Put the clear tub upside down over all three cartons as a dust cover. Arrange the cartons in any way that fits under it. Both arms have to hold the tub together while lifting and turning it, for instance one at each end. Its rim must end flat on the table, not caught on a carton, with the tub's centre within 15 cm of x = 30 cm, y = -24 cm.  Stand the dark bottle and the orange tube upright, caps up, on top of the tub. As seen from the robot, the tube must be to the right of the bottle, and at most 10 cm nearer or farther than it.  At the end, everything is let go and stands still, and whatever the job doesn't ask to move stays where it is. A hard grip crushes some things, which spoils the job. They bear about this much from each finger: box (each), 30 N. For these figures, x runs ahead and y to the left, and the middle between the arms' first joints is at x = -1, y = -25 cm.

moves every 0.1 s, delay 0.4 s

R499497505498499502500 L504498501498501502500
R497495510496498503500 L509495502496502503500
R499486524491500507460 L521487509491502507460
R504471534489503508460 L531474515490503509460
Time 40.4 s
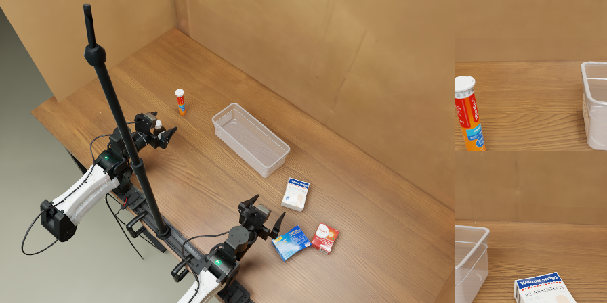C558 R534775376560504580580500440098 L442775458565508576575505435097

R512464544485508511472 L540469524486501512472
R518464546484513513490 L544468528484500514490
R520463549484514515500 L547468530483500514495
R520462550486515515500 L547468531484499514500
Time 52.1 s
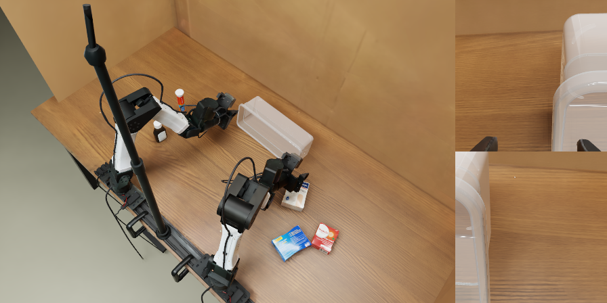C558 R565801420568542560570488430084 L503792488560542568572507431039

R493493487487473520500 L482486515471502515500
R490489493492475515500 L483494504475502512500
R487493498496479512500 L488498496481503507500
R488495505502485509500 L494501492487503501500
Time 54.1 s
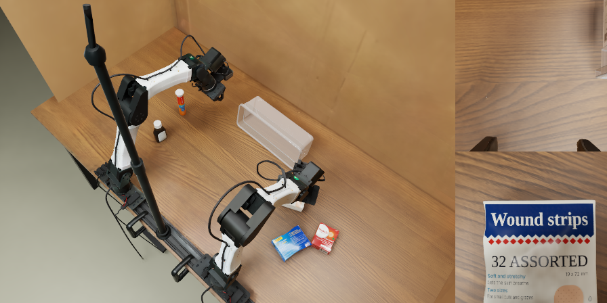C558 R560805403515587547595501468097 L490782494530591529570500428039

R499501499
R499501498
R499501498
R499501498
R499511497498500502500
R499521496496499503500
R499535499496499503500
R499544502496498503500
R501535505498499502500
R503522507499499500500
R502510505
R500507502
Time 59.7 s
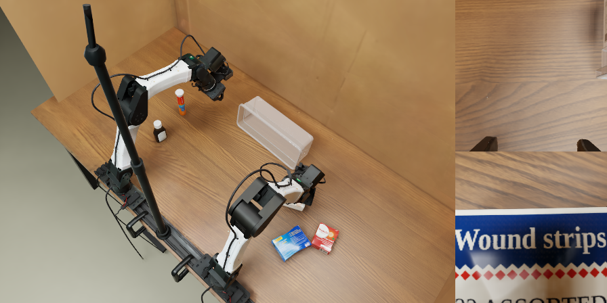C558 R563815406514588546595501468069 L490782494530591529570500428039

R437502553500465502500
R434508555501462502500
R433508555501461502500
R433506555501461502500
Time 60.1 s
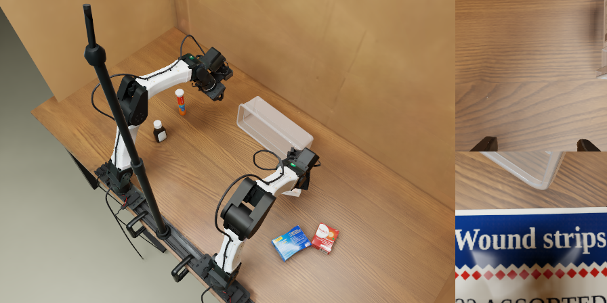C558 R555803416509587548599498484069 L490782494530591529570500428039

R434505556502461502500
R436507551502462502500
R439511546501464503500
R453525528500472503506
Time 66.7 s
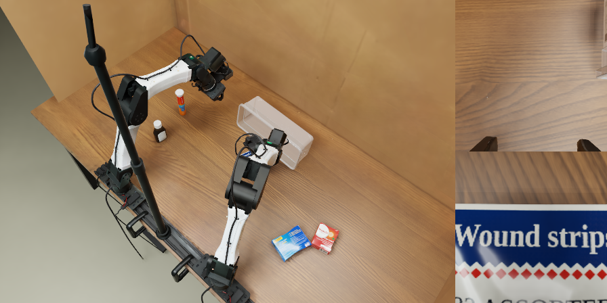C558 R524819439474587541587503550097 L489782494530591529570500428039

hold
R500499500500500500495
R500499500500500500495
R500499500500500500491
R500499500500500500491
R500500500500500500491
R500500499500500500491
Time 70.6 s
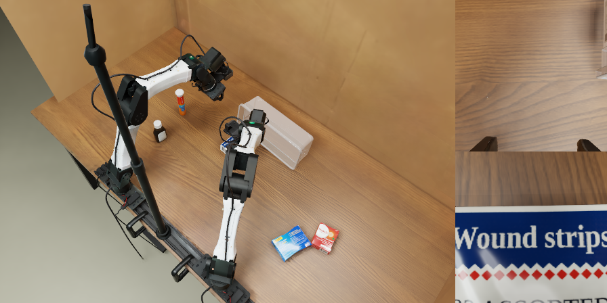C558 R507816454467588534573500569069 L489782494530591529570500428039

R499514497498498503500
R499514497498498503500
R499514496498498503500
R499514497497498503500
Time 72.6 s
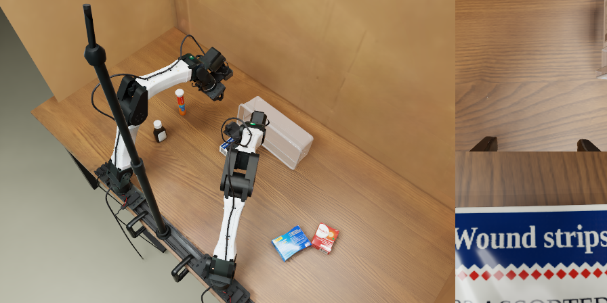C558 R506818454464587533571502571069 L489782494530591529570500428039

R498490501
R498490501
R498491501
R498491501
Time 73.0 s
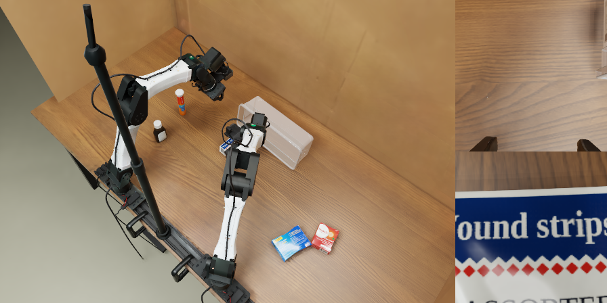C558 R507821454465588532571503570097 L489782494530591529570500428039

R499477505504500499500
R501464510507500499500
R502452505505500499500
R502446499503501500500
R506447490503506500500
R512450482504511499500
R521469459502523500500
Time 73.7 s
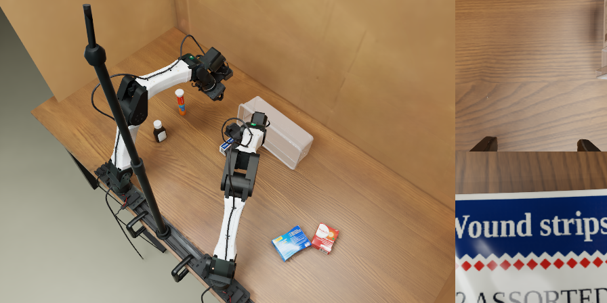C558 R507818453465588531571503570097 L489782494530591529570500428039

R529489441500534500500
R534503429497542501500
R537505428497546501500
R538504430498549501500
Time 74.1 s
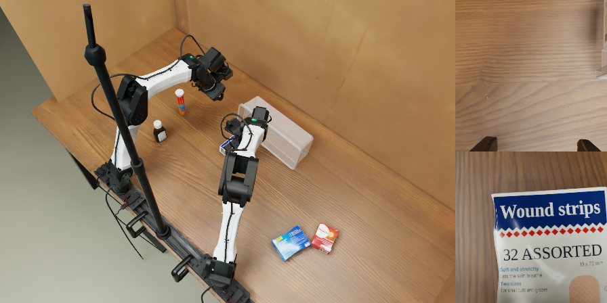C558 R508804447467588535575502566097 L489782494530591529570500428039

R539503431499550501500
R540504430499550501500
R541505430499550501500
R542505429500550501500
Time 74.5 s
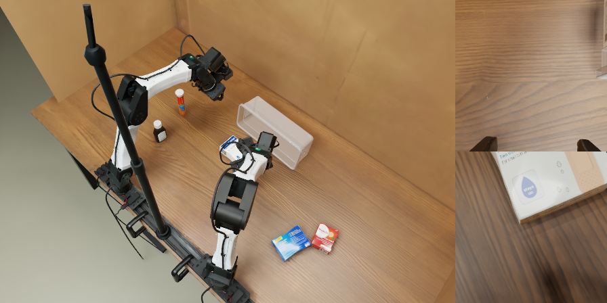C558 R518804424484587546594500533097 L489782494530591529570500428039

R542505429500550500500
R541505429500549500500
R540505428500549500500
R537506429500547500500
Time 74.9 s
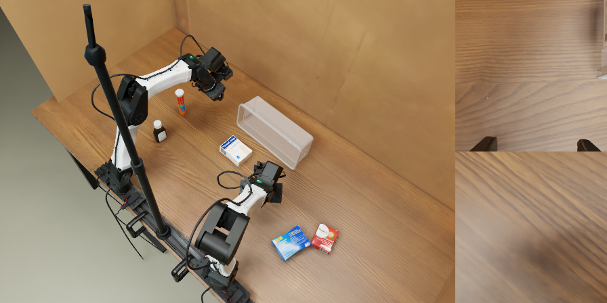C558 R530805399507588547599501483097 L489782494530591529570500428039

R533506430500545500500
R526504448499534500500
R520502466499524500500
R512501483499514501500
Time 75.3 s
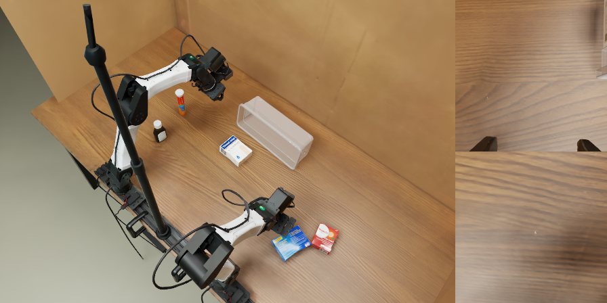C558 R542807374530587538578501437097 L489782494530591529570500428039

R507501491499508501500
R504501495499505500500
R504501497499504500500
R504501497499504500500
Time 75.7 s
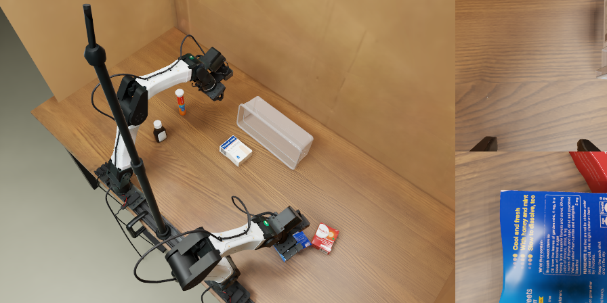C558 R550808359541587526553501415097 L489782494530591529570500428039

R504501497499503500500
R503501498
R503500499
R502499500
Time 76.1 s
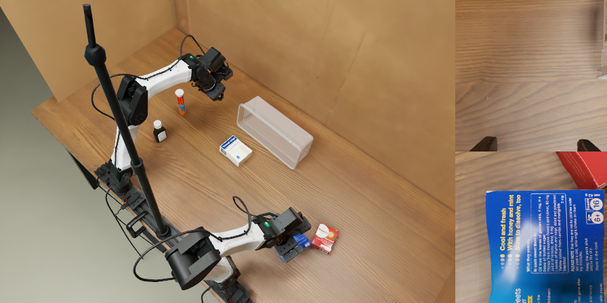C558 R550808358542587525550501413097 L489782494530591529570500428039

R502499501
R502498501
R502498501
R502498501
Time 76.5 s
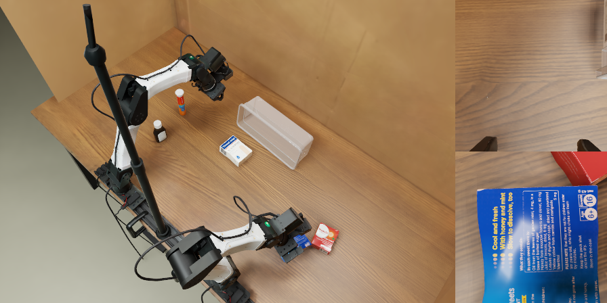C558 R550808357542588523548500412097 L489782494530591529570500428039

R502498501
R502498501
R501498502
R501498502
R499509498499499502500
R497519493498497505500
R498532494498495506500
R497540499498493505500
R493542503498492506500
R490538503499494505500
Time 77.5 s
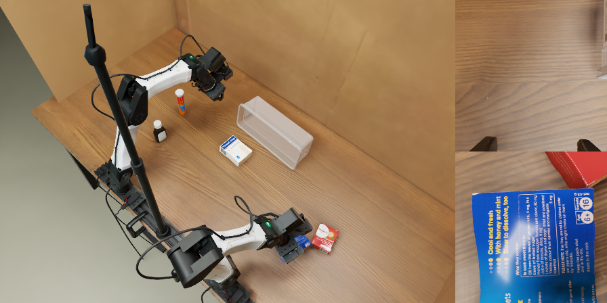C558 R552809356542588522547500412097 L489782494530591529570500428039

R494520504501495502500
R494507504501496501500
R492503502501497501500
R492503502501497502500
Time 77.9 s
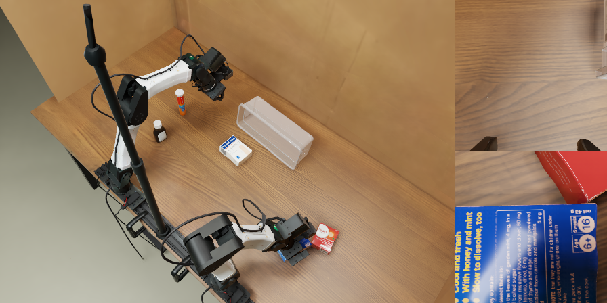C558 R556818357542588522549499413097 L489782494530591529570500428039

R492503501501497502500
R492503502501497502500
R492503502501497502500
R492503501501497502500
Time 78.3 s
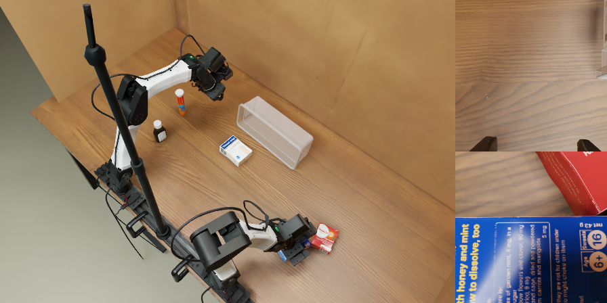C558 R557820358543587523550499413097 L489782494530591529570500428039

R492504501
R493503500
R494503499
R497501499
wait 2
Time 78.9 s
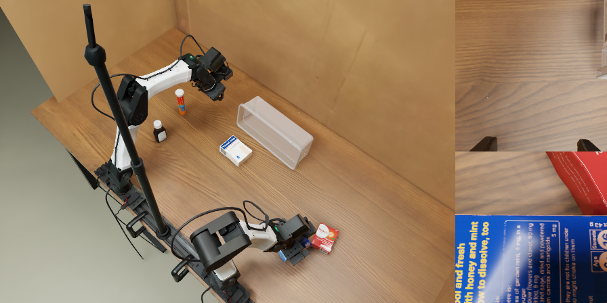C558 R556820358542587525552500414097 L489782494530591529570500428039

hold
R500500500499500500495
R500500500499501500495
R501500499500501500491
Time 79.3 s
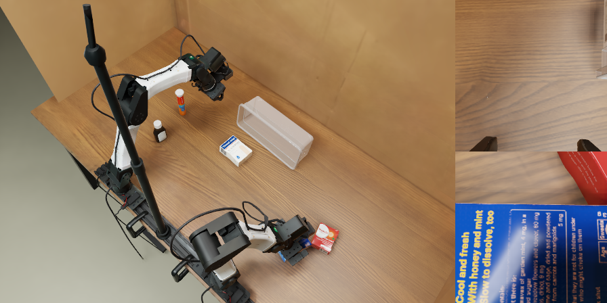C558 R555820358541588526552501415097 L489782494530591529570500428039

R501500499500501499491
R501500499500500499491
R501500500500500499491
R502499500500500499491
R501499500500501499491
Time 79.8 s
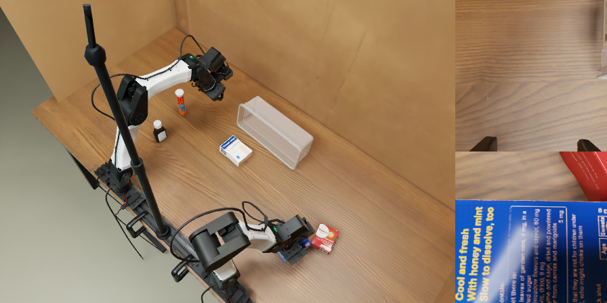C558 R555821358540588525552501415087 L489782494530591529570500428039

R501499500500500499491
R501499500500500500491
R501499500500500500491
R501499501500500500495
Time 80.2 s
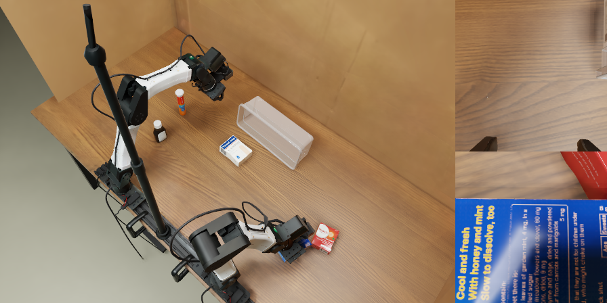C558 R555821358540588526552501415074 L489782494530591529570500428039

R501499501500500500495
R501499500500500500495
R501499500500500500505
hold
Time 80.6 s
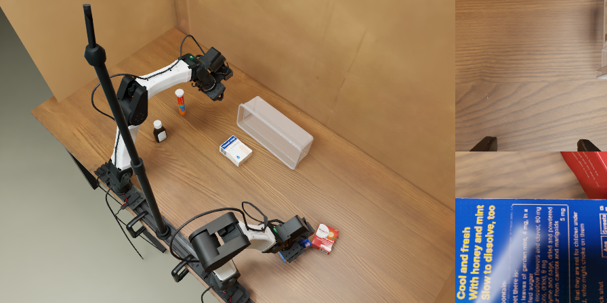C558 R555821358541588526552501415069 L489782494530591529570500428039

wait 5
R506486505501500497500
R511473509503499494500
R510458514503496493500
R506448520503492494500
R494462536501479498500
R486479551500468500500
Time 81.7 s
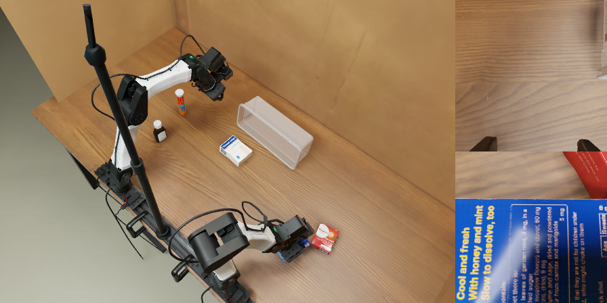C558 R555820358540588525552501415069 L489782494530591529570500428039

R476495566499456502500
R470503573499450503500
R469502578501446502500
R469500579502444501500
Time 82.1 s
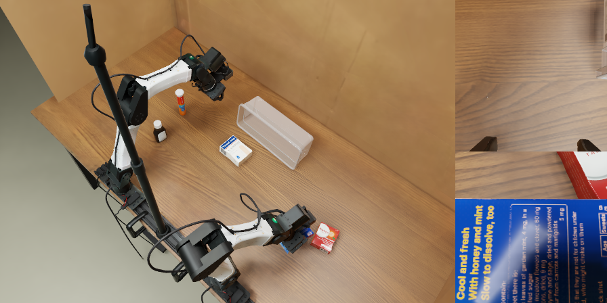C558 R554807364539587530562499421069 L489782494530591529570500428039

R468500580503442500500
R466500580504442500500
R465501580504441500500
R464501579505441500500
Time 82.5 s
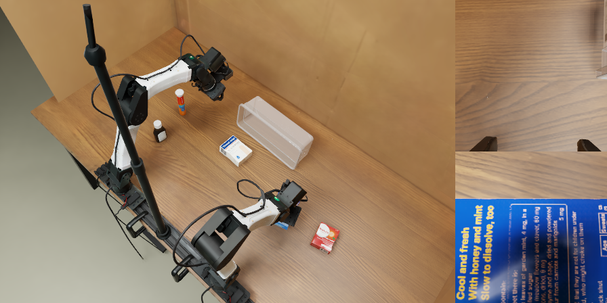C558 R547807387518589542592500461069 L489782494530591529570500428039

R466505571505444501500
R466508563506448501500
R473523540504461502500
R477535521503472504500
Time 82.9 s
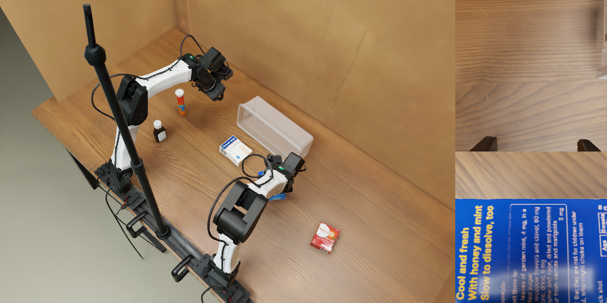C558 R538807412490590543598502519069 L489782494530591529570500428039

R484542502500484505500
R489544496499491505500
R493527501502495503500
R493515502502497503500
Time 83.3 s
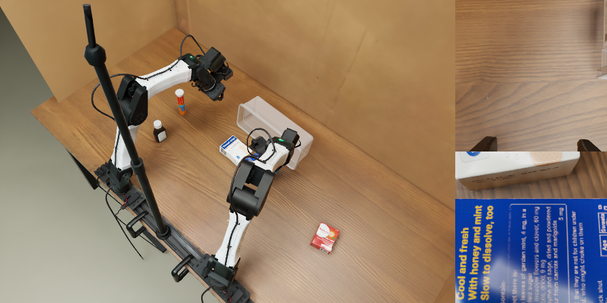C558 R529810430470589534579503562069 L489782494530591529570500428039

R493510501502498503500
R492510499501498504500
R491510497499498505500
R490510496499498505500
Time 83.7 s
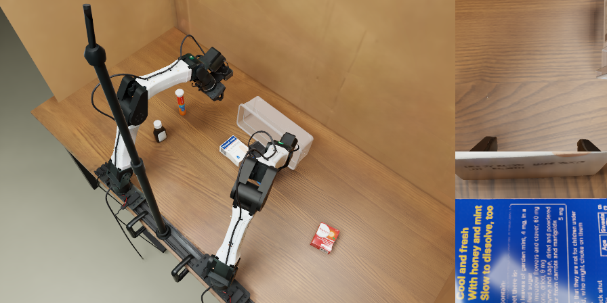C558 R529818432468589533573501569069 L489782494530591529570500428039

R491510496499499505500
R491510496499499505500
R492510496499499504500
R494509498499499503500
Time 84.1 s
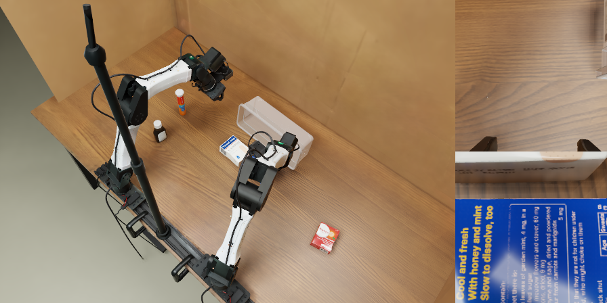C558 R529818433469588535572498569069 L489782494530591529570500428039

R496507498
R498504499
hold
hold
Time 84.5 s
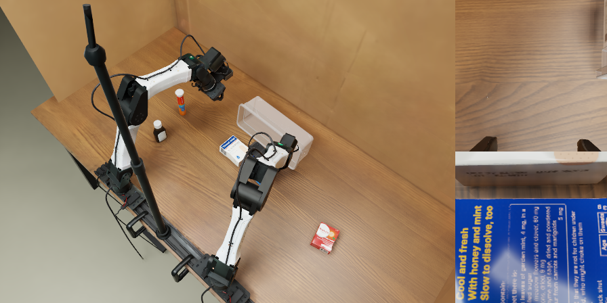C558 R528820432466588534572501570069 L489782494530591529570500428039

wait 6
R499501499499500500529
R499501499499500500529
R500500500500500500515
R501497501
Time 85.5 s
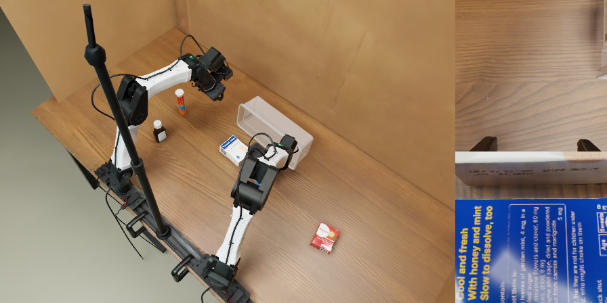C558 R527821432465587534571502570069 L489782494530591529570500428039

R501497501
R501497502
R502497501
R501497501
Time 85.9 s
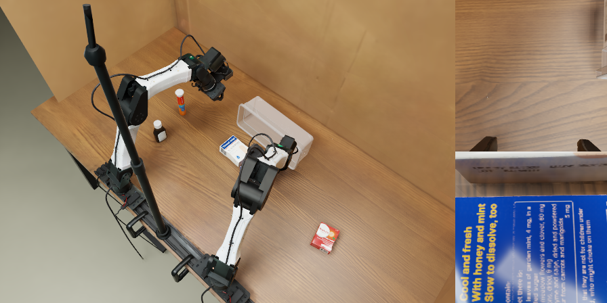C558 R527822431464587533571503570097 L489782494530591529570500428039

R504485506503500498500
R507472510505501497500
R508457506504502497500
R510442503505502497500
R519439489505508496495
R527444477505514496495
R540464457503525497495
R547485440500533499500
R551496434499537500500
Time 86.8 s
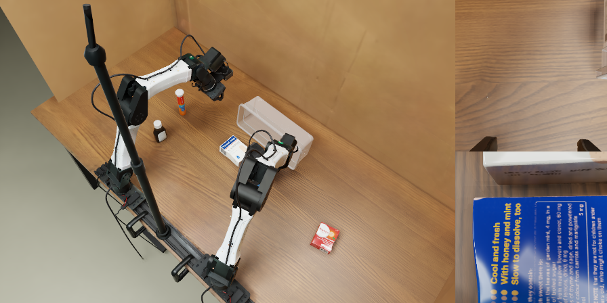C558 R526815429462588530571507570096 L489782494530591529570500428039

R553497434499539499500
R554495436499539498500
R555495435499539498500
R555497434498539498500
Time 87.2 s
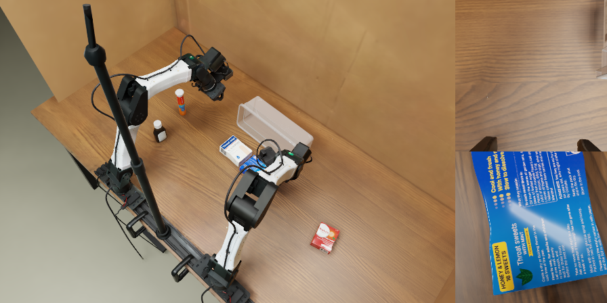C558 R537807415472587541586503551090 L489782494530591529570500428039

R554498433498539498500
R554501434498539499500
R554503434498539500500
R550500440498535499500
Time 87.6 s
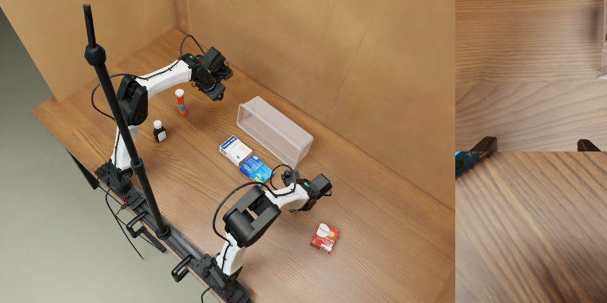C558 R554808393490587549599504513090 L489782494530591529570500428039

R546499446498531499500
R530498465498522499500
R519497480498514499500
R513496490498509498500
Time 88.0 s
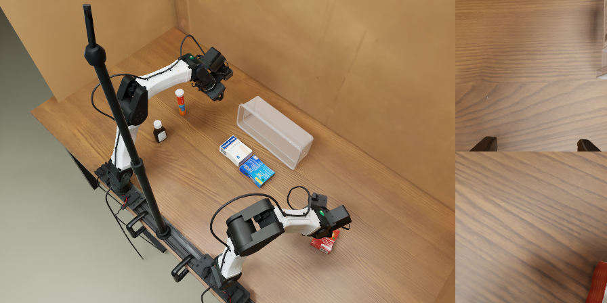C558 R572809372510587548596504473090 L489782494530591529570500428039

R511495493498506498500
R510495494498505498500
R509496494498504498500
R509496494498504498500
